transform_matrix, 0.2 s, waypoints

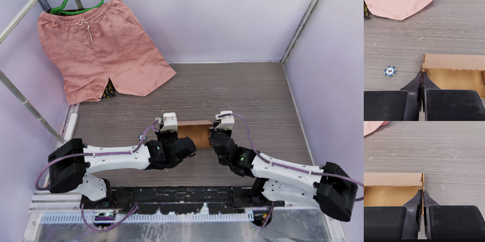R 252 -140 146, 95 7 -29, 7 -100 -3, 0. L 242 56 154, 95 10 -30, 10 -99 -4, 0. Camera -170 -9 944, 50 0 -87, -1 -100 -1
right matrix: 0.296 0.066 0.953 0.252 -0.008 -0.997 0.072 -0.140 0.955 -0.029 -0.295 0.146; gripper: 0.000
left matrix: 0.302 0.095 0.948 0.242 -0.007 -0.995 0.102 0.056 0.953 -0.037 -0.300 0.154; gripper: 0.000

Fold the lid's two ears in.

right matrix: 0.236 0.057 0.970 0.248 0.003 -0.998 0.058 -0.145 0.972 -0.011 -0.236 0.143
left matrix: 0.233 0.114 0.966 0.237 0.021 -0.993 0.112 0.053 0.972 -0.006 -0.234 0.144
